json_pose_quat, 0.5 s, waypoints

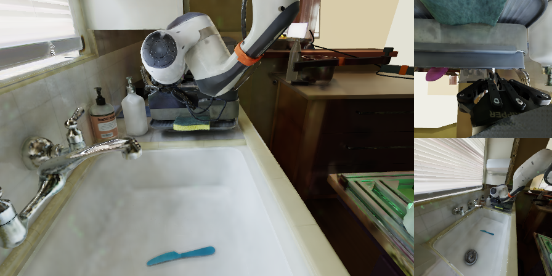R 606 -452 361, 1 -92 -39, 100 2 0, 8. Camera 531 344 539, -4 -90 -44, -100 4 0
{"arm": {"position": [0.606, -0.452, 0.361], "rotation": [0.394, 0.584, 0.594, -0.389], "gripper": 0.008}}

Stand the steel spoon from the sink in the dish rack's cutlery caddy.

{"arm": {"position": [0.607, -0.451, 0.360], "gripper": 0.038}}
